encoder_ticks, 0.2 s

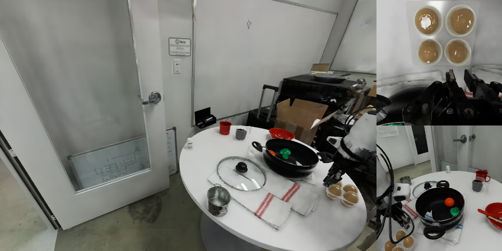R joints -6 51 -11 -146 -28 205 3, 360 -73 63, 9 2 -100, -19 98 0, 21. Camera 334 707 582, 72 -53 -45, -59 -81 1
1978,2627,1917,389,1728,4380,2082,21

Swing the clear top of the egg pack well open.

1972,2599,1925,382,1730,4347,2094,20
